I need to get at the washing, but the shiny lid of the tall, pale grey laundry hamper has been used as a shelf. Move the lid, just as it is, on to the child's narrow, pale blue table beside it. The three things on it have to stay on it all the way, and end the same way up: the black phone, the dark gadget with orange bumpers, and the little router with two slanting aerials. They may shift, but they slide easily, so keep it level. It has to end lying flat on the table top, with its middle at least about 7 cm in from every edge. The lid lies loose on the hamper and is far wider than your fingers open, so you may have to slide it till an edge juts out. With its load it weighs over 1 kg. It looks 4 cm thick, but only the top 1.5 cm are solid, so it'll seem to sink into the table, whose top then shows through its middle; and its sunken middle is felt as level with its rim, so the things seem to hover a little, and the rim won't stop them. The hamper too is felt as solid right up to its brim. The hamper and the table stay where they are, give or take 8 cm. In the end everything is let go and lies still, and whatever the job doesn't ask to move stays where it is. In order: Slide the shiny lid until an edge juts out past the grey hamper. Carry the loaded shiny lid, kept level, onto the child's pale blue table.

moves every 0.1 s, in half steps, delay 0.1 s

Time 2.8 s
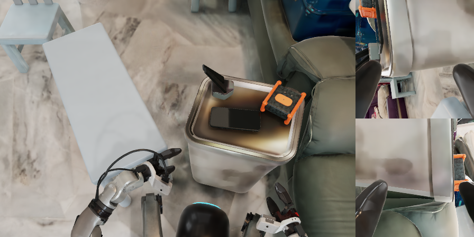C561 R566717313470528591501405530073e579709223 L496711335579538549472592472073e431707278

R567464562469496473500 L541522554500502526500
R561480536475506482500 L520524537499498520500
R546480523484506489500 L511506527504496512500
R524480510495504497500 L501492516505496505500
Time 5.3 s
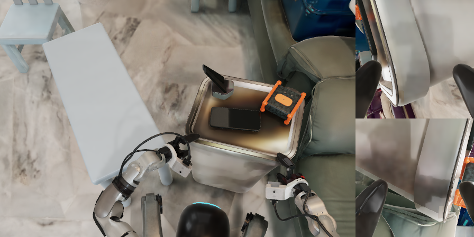C561 R572717329474547584486412545073e583687245 L506719347573547549461588473073e442710292

R508532497 L500532500
R509528492492504501500 L499530496495500505500
R510528488488504500500 L499528494493500507500
R510528488488504500500 L499528494491500506500
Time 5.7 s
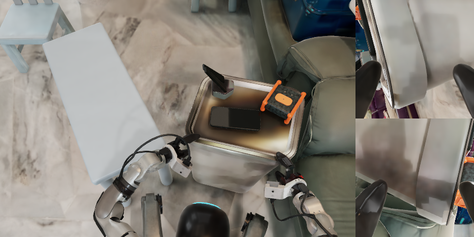C561 R572718330474543587487410541074e583686246 L506720348574544551463590476073e442711292

R508526488488502500500 L499528494491500506500
R508526488488502500500 L499528494491502506500
R508526488490502500500 L499528494491500506500
R509526490490504500500 L499528494491500506500
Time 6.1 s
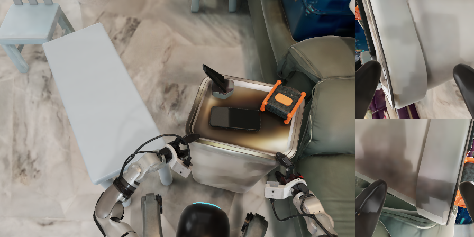C561 R572718330474543586488410541074e583686246 L506720348574544551463590477073e442711292

R509524490490504500500 L499528494491500506500
R509524490490504500500 L499528494491500506500
R507528483490502500500 L498530486491500506500
R506532473490502500500 L494532479491500506500
R499532458490502500500 L489532461491500508500
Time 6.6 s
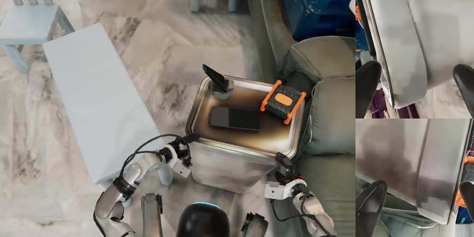C561 R572718329474542587490409541074e584689244 L506720347574543551464590477073e441711291

R495530446487502496500 L484530450491502508500
R489526437489502494500 L482528442491502508500
R487524433488500492500 L482526438491502508500
R488522439487500492500 L485526444489500508500
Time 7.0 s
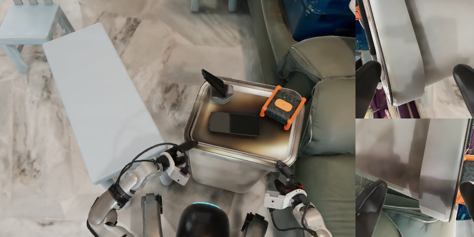C561 R571718322474540588492409539074e585697236 L504720341574543551464590478073e437710287

R489522449487498492500 L488524451489500506500
R494502466501514494500 L492504467497502494500
R496482478518530497500 L496484478505504483500
R498468500536550498492 L505468495517506467493
